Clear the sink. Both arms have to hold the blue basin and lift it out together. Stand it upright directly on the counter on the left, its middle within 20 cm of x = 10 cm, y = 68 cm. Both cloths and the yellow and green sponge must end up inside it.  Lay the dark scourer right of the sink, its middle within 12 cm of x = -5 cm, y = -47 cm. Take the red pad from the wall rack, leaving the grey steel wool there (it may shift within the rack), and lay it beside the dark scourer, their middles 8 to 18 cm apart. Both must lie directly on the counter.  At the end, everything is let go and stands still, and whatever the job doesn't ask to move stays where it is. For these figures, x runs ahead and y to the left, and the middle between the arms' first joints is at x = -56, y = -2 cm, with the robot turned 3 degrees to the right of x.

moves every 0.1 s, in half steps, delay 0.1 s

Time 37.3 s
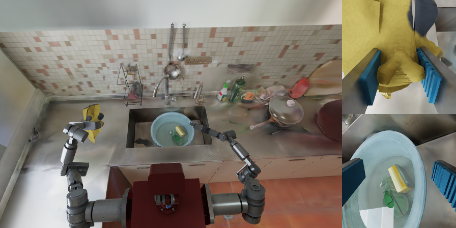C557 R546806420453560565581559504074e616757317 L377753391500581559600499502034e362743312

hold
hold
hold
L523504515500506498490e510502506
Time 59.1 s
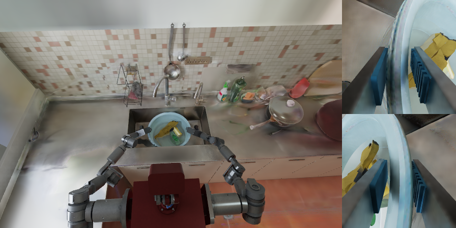C557 R536828424454562564582558502024e597763319 L456827420543567560582443505024e403764314

R498488500 L504488500e488498501
R500486502 L504486502
R500486502 L504484502
R498488502 L506484502
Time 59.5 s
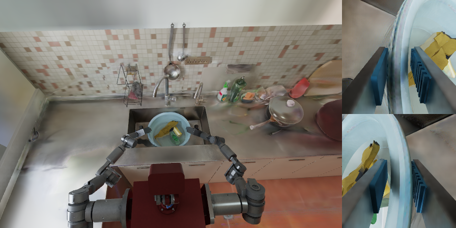C557 R536826424454562564582558502024e599762320 L455827420543568559582444506024e402764314

R498486502 L506482504
R498484502 L508480504
R498482502 L508478504
R498480502 L508474504
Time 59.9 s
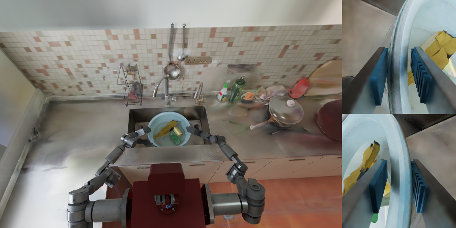C557 R536824424455562564582557502024e601761321 L455826419542569559583444506024e401764314

R498480504 L508474504
R498480502 L508474504
R498476502 L508472504
R498476504 L508470504
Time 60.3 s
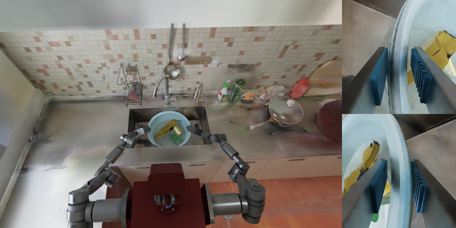C557 R536821424455563564582557502024e603759322 L455822419542569559583444506024e400764314

R498484502 L508478504
R498490502 L508484506
R498494504 L508488506
R498494502 L510488504
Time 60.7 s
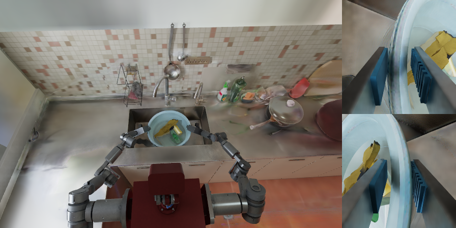C557 R536820424455563563582557502024e604758322 L455821419542569559583444507024e400764314

R496494502 L510486504
R498494504 L508486506
R498494504 L508488506
R496494502 L510488504
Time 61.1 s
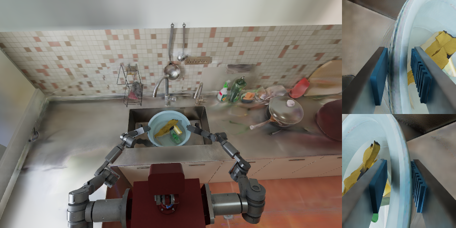C557 R536820424455563563582557502024e604758322 L455821419542569559583444506024e400764314

R496492502 L508486504
R498494502 L508486506
R496494502 L510488506
R496492504 L510488504
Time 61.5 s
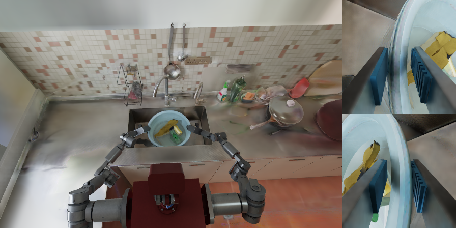C557 R536820424455563563582557502024e604758322 L455821419542569559583444506024e400764314

R498494504 L508488504
R498494502 L508486506
R496486502 L508480506
R496480502 L508474504
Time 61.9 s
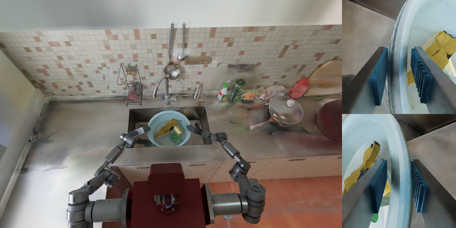C557 R536819424455563563582557502024e604758322 L455821419542569559583444506024e400764314

R496474504 L508466504
R496468504 L508462506
R496466502 L508460506
R496466502 L506460504
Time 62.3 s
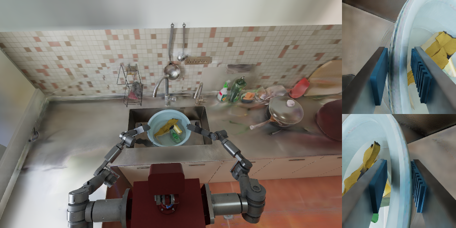C557 R536815424455563563582557502024e606756323 L454816419542570559583445507025e399763314

R494468504 L506462504
R492470504 L504464504
R490466501 L502460504
R488466501 L500460504
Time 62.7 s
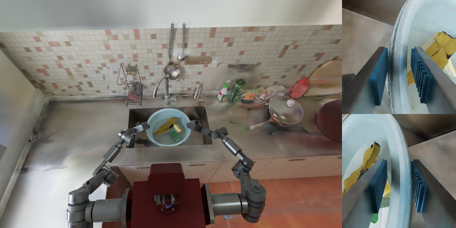C557 R535810424455563563582557501024e607754324 L453810419542569559583445507025e397762315

R490472501e494504500 L502466504
R488472501e492506500 L500468504
R484470501 L498464504500502496500
R482468501 L496462504
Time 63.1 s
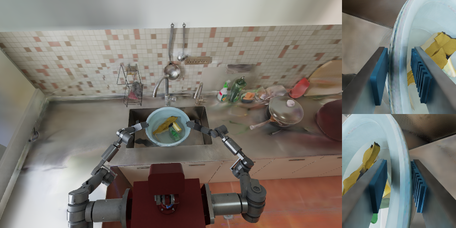C557 R533805424456563563582557501024e607753325 L452806419542570558583445507025e395761315

R482466501 L496462504
R488476501 L500472502
R486476499 L500472502
R482470499e488506499 L496466500
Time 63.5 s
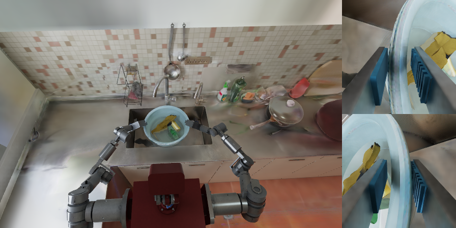C557 R531801423456563564583556501024e606752326 L449802419542570558583444507025e393760316

R482468499e486508499 L494464502500502496500
R480470497 L496464502
R482470497 L496464500
R484468497 L496464498500502496500
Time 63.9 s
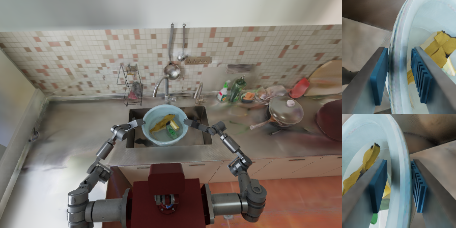C557 R528796423456563564583556501024e605752327 L446796418543570557583444506025e390758317

R484468495 L498462496
R484468493 L498462496500502498500
R484466493e488508499 L500464494
R484466493e486510497 L500464494500502496500
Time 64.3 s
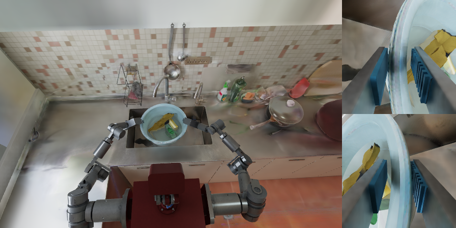C557 R526790422456563564583556501024e604751328 L444791416543571555583445506025e387756318

R488476495 L502472498
R490476494 L504470496498502496500
R491470490 L506464492
R491466490 L506462492498504496506
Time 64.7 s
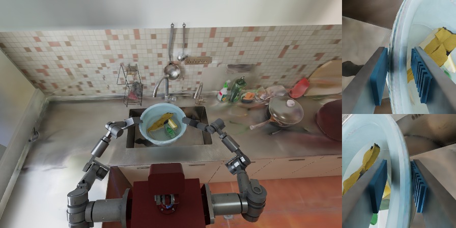C557 R525786420456563564583556501024e602752328 L443787414544573553583445506025e385754319

R490466492e490506500 L506462490
R491468490e486510497 L506462490498502496500
R490474492 L508470494
R492476492 L508472492500502496500
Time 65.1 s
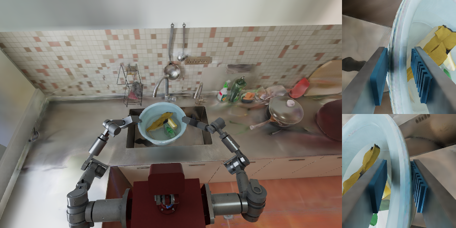C557 R524781418456563564583556501024e602752328 L442782412545574550583445507025e384751320

R493472488 L507468486498504496500
R491470486 L507466484496504496500
R491470486e488508497 L509466486496504496500
R491470486e484512497 L509468486498504496500
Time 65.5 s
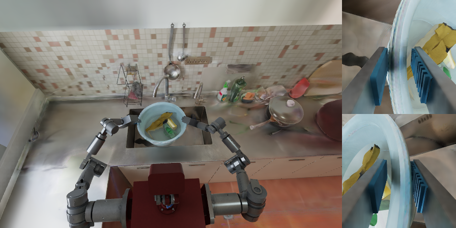C557 R524776415457563564583556501024e602752328 L442777409546576546583445507025e382749321

R489474489 L508472490
R487482487 L505480488498502496500
R483482483 L501480482
R481482481502496502500 L499478478498502496500
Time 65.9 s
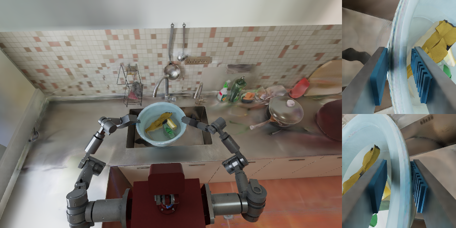C557 R523773412457563564583556501024e600754327 L441774405547576544583445506025e380747322

R481482481e484512495 L499478478496502496500
R483482481e480516495 L499480478496502496500
R485486485502498502506 L503482486
R481488489502496502500 L499486488
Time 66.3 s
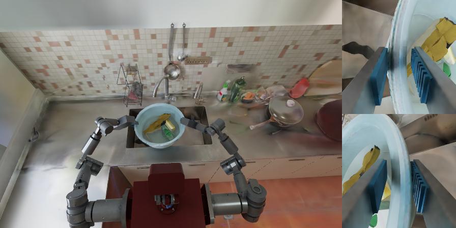C557 R520771409456563564583556502025e597755327 L438772401547578541583445507025e378746321

R475488487 L493486484498500496500
R473490487 L491486482
R473490487502496502500 L491486484498500496500
R473488485e478508497 L491488484
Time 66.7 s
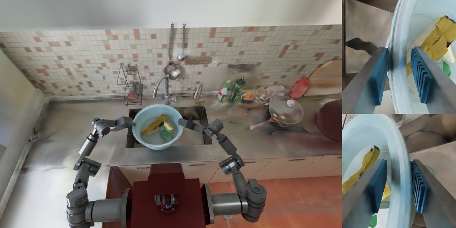C557 R516771406455563563583556503025e595755327 L435771397547579540583445508025e375747319

R479490489e480508497 L497488488
R476490491500496502500 L495490490500500496500
R472490491 L489490487
R469492488502496504500 L487488485498500494500
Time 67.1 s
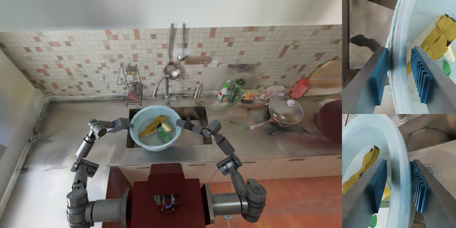C557 R512770404454564562583556504025e592756327 L431771394547579539583445509025e371747317

R469492488 L489490485
R470492491502496502500 L489490485
R474490493 L495490490500498496500
R474490493 L492490492
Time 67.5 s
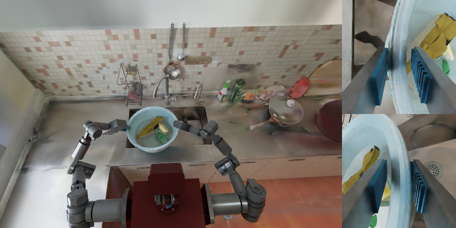C557 R508770402453563562583556505025e589756328 L426771390548579538583445511025e368747314

R470492491502496502500 L489490489
R466492490 L487490489500500496500
R468492490 L487492487
R468492490502496502500 L487490487500498496500
